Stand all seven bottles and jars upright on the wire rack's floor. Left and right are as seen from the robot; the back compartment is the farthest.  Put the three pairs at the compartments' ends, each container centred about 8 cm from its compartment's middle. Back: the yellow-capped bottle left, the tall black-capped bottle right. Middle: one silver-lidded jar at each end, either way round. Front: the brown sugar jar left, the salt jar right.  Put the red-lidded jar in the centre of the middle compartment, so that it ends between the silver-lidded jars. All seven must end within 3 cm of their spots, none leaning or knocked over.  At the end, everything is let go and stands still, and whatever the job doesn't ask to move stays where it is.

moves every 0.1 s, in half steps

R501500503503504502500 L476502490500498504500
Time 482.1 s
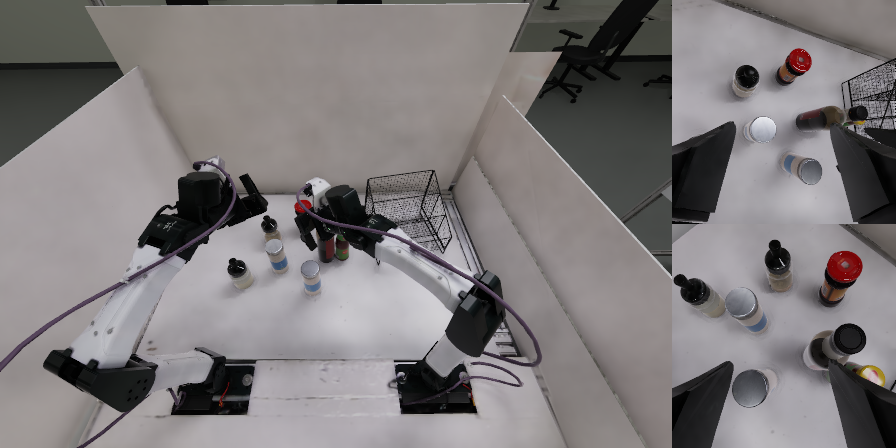C550 R480646370435549558568503574091 L439625374511546588592462508092

R504498505504510505500 L452502482501496510500
R509496512513522510500 L406504461500492519500
R514484520520534517500 L375496444503490525500
R515466526530544523492 L352492431505488531500
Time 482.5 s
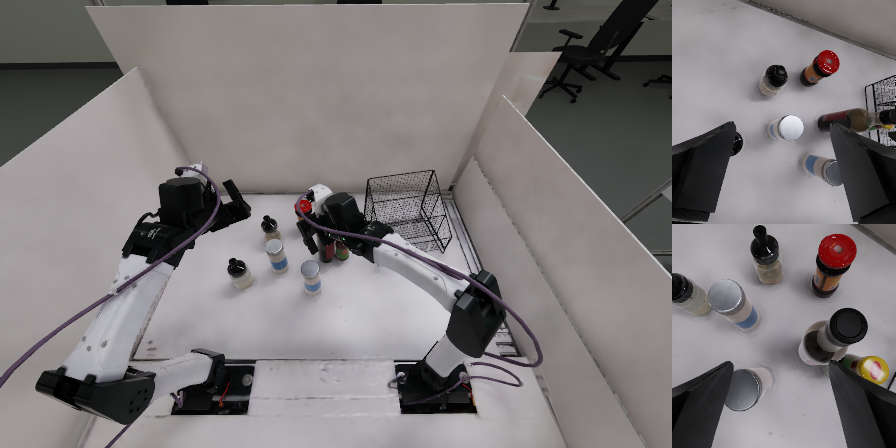C550 R482653371441551563574502568091 L423627370500547588594470516092

R514444527540550531492 L348492426502490534500
R514428530544550532489 L352502428499494537500
R516426531542548531494 L356508433493498538500
R514428530535540526494 L372512441490502536500
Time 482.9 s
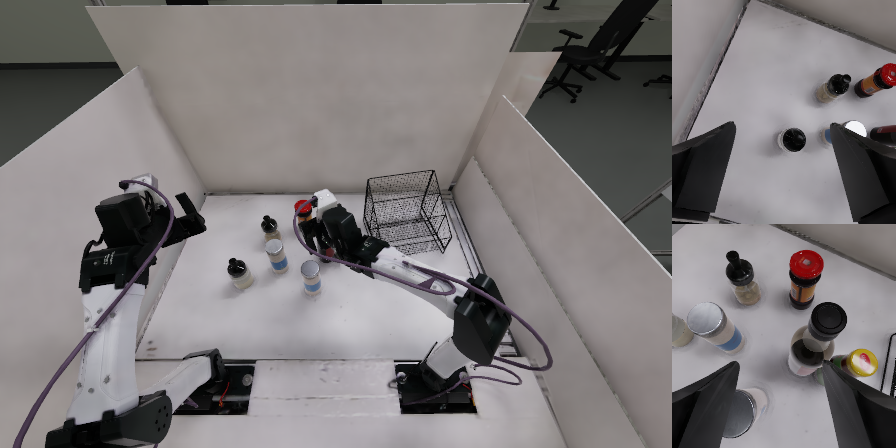C550 R483652374452537579585498553079 L396626358480546587594485529092

R514434523528532524500 L386510444491506534500
R515440518527528521494 L424506460493512526500
R515450514525528520500 L451504472495514520500
R517454515531536519491 L487496490499518513500
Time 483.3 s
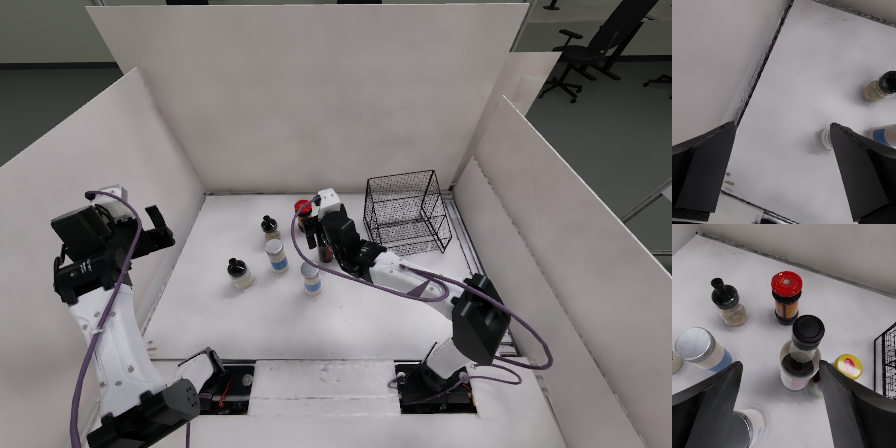C550 R485650377459529587590498543074 L380627351471547583594496534092

R519454519538544519493 L507496500499518509500
R521454522541550518492 L510496504500512504500
R525462525542552516500 L510496504501508503500
R524472522533546511500 L508496502502506501500
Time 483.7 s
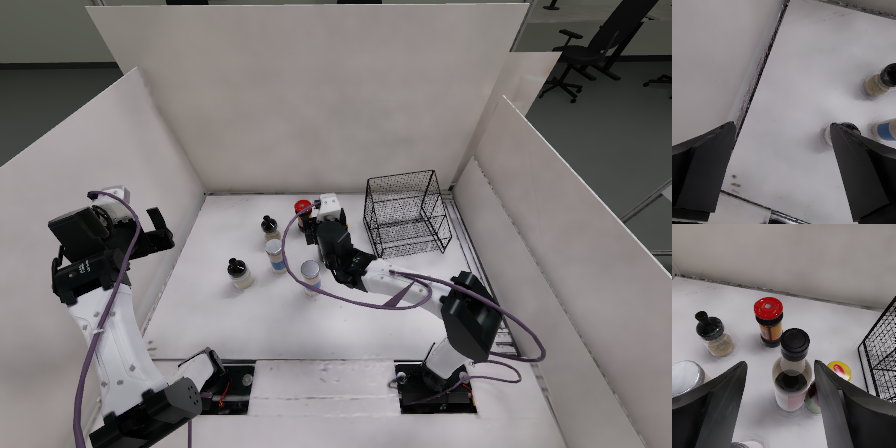C550 R486647379477511597597497523065 L380627350474547584596500529092

R525474517528538508500 L508494502502506501500
R520470510521526508500 L505494503
R514472504515516507500 L503494502
R508482498509510505500 L502496501
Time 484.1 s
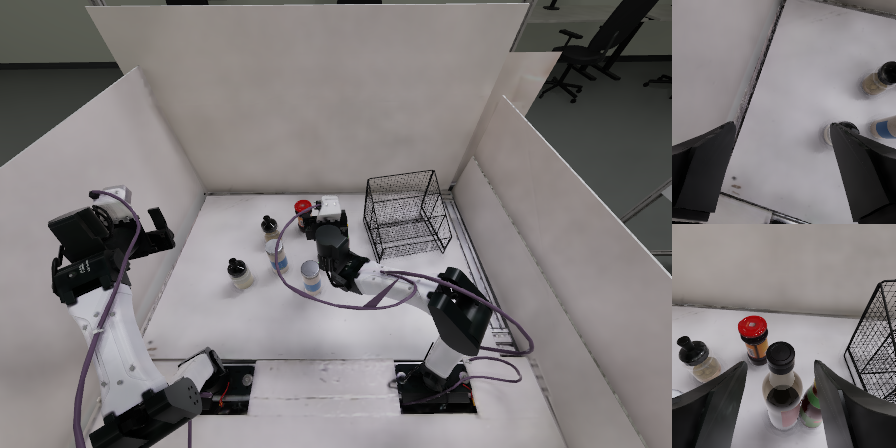C550 R489644382489502599599498512065 L381627351476547585596500527092

R502490497505506503500 L500496500
R500496496 L500496500
R499498495 L500496500
R498500496 L500496500
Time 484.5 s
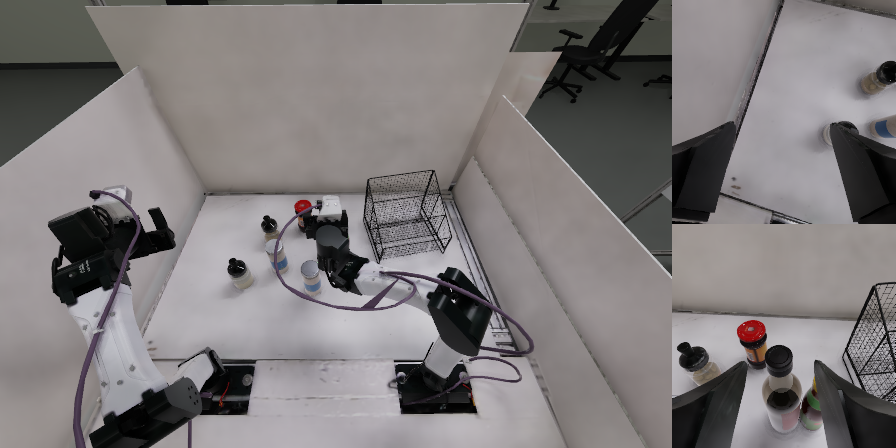C550 R489643381490500600600499510065 L381627351477547585596500527092

L500496500
L498496499
L498496499
L498496499
hold
L498496499
R496502518
R494504536
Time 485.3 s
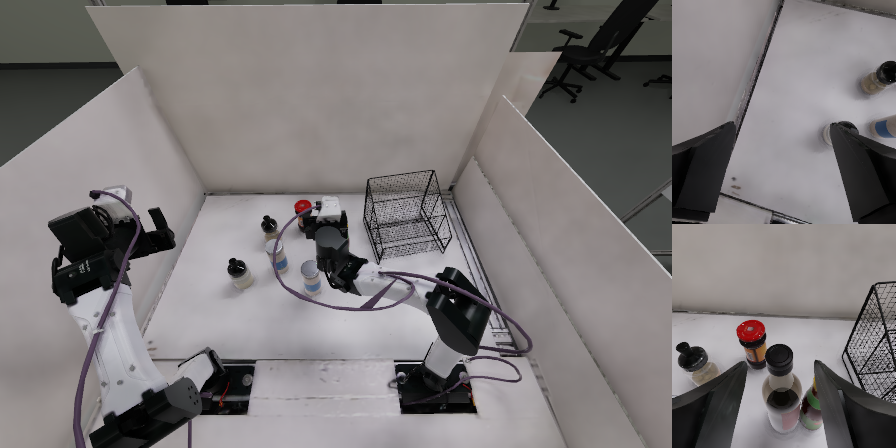C550 R489644381491500600600498509065 L381627351477547585596500527092

R491512558 L500496500
R488506573
R491512560504498505500
R491524541505496508500
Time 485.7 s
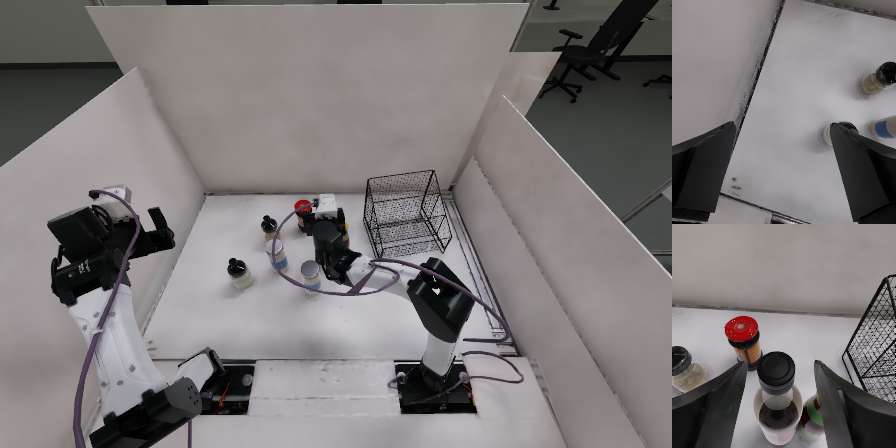C550 R488651390493503600600495507065 L381627351477546585596500527092

R490524520506494509500
R491522511506494509500
R496510507506496506500
R498498508504496505500
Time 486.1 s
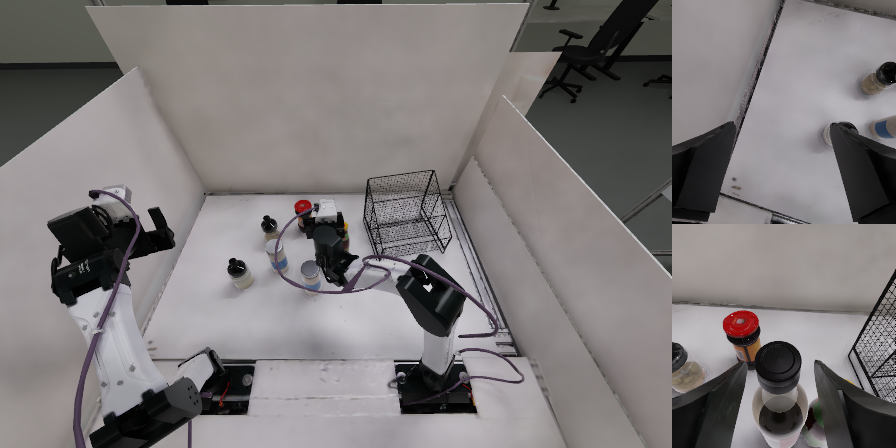C550 R487656391492502600600496508065 L381627351477546585596500527092

R500488507504498505500
R500486507504498505500
R501488505
R501490505
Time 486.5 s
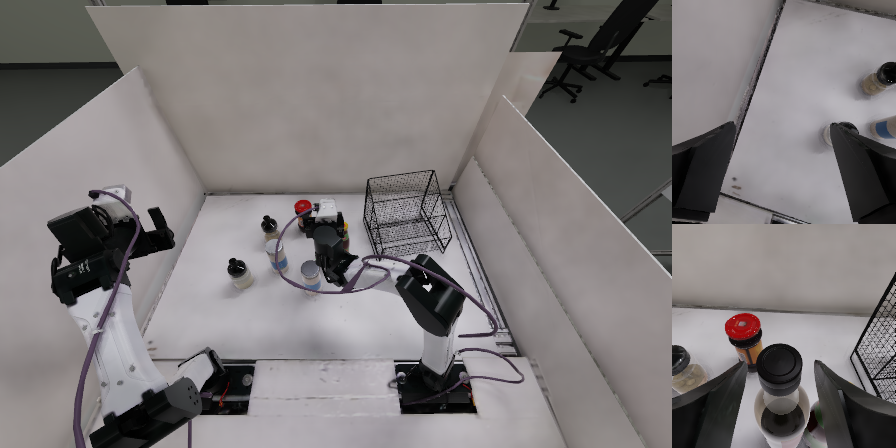C550 R487656391491500600600498509065 L381627351476547585596500527092

R500492504
R501494503
R501496503
R502496504
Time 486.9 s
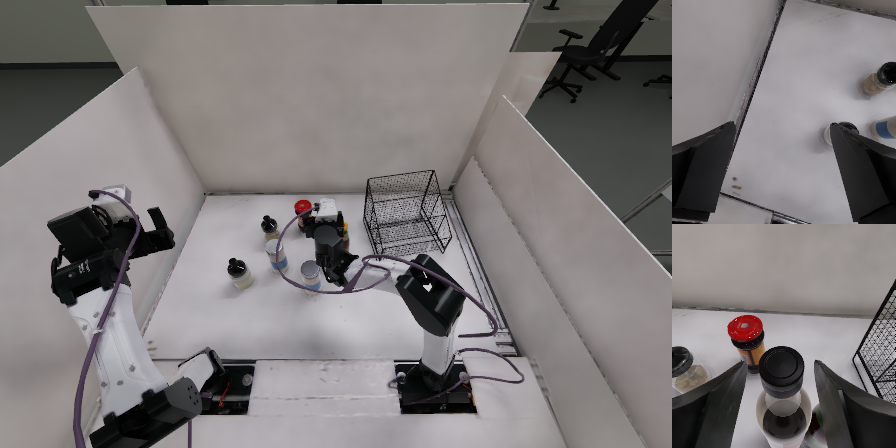C550 R487655391490500600600498510065 L381627351476547585596500527092

R502496501
hold
hold
hold
R500498500500500500460
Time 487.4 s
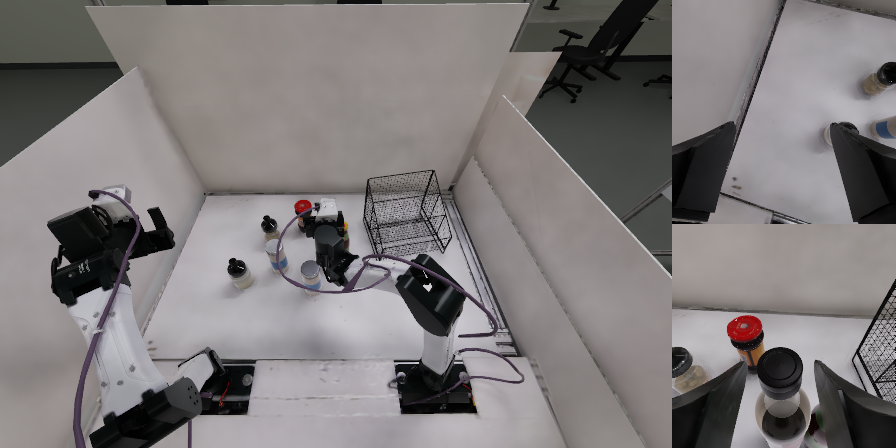C550 R487655392490500600600498510059 L381627351476547585596500527092

R500498500500500500460
R500496500500500500460
R500498500500500500471
R500498500500500500472
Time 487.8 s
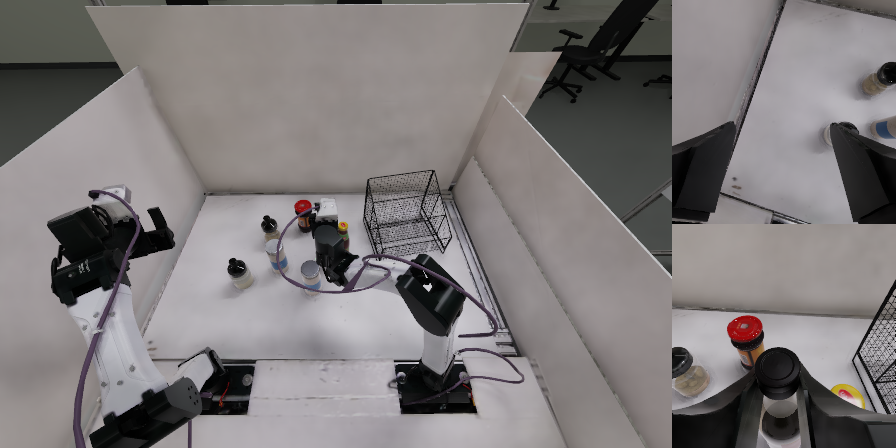C550 R487655392490500600600498510029 L381627351476547585596500527092

R500498500500500500472
R500476500506500501490
R500454500511500502490
R500414500511500502490
R500374500511500502490
R502326501511502502490
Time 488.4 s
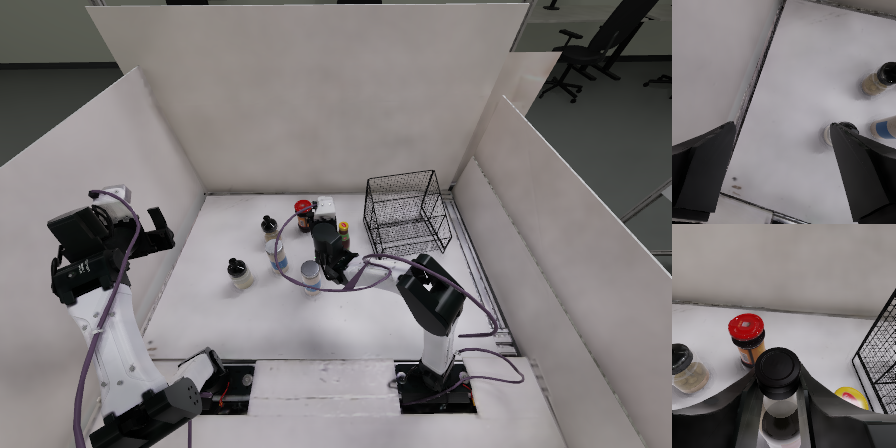C550 R486655392489502599599496511029 L381627351476547585596500527092

R508282498515502507490
R516246493519502514490
R522232487522502518490
R521250485520502517490
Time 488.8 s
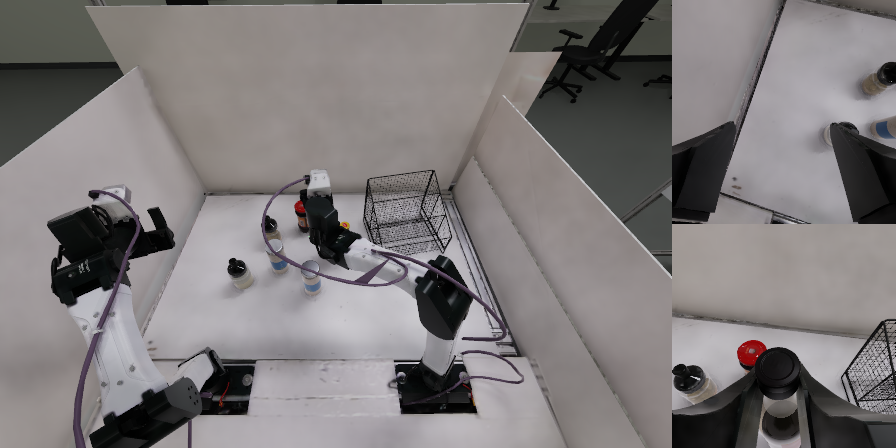C550 R484631394489502599599493511029 L381627351476547585596500527092

R522278483517502515490
R525328482513502513490
R525366482510502511490
R521404485510502511490
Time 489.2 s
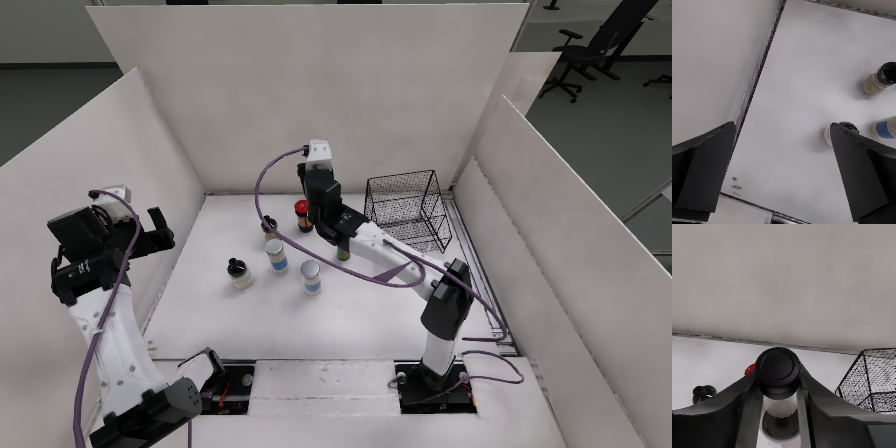C550 R485613394489501599599494511029 L381627351476547585596500527092

R517424487510502511490
R515430491513502513490
R514426492516502517490
R512420491519502519490
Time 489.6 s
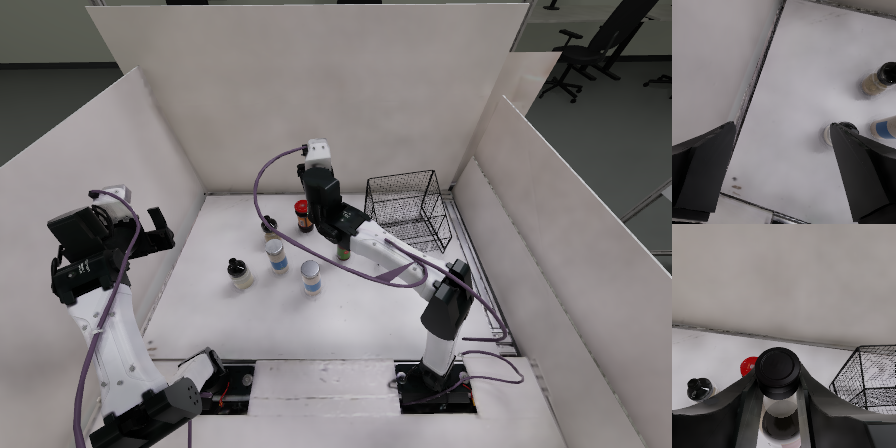C550 R485614393489504599599491511029 L381627351476547585596500527092

R512418491518502520490
R512420491518502520490
R511428493517502518490
R511446493514502516490
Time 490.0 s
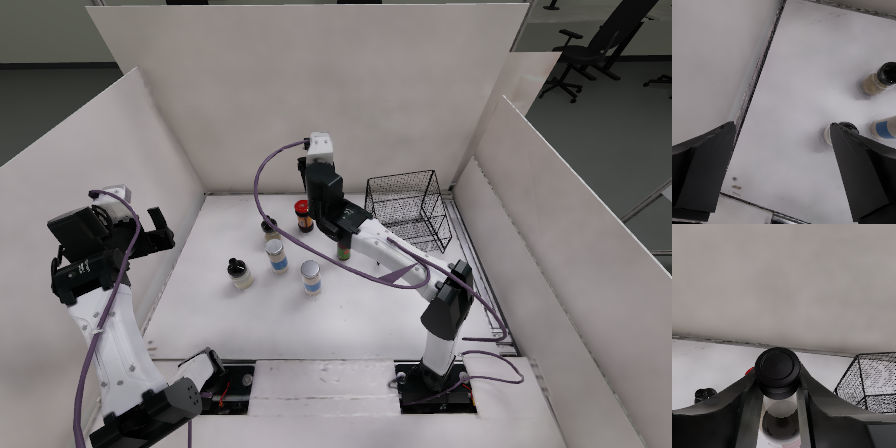C550 R485609393489500599599494511029 L381627351476547585596500527092

R509464494508502510490
R509476494506502506490
R507482493
R504486493
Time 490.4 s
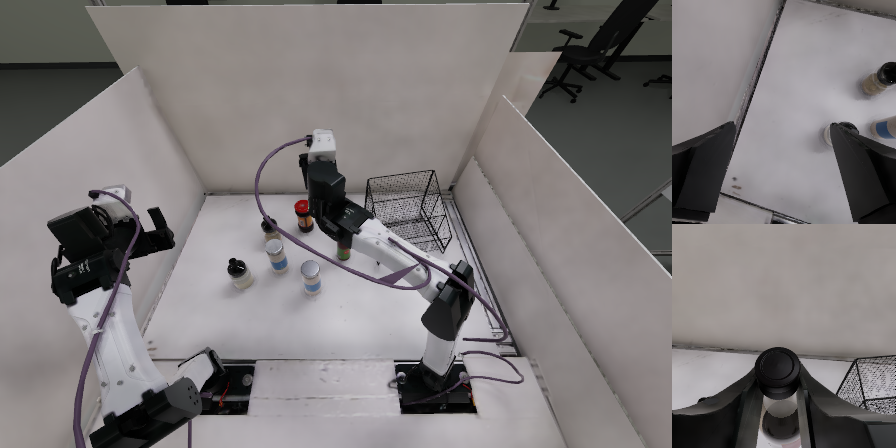C550 R487605393491495599600497509029 L381627351476547585596500527092

R501492494
R498500496
R494508499
R492512502
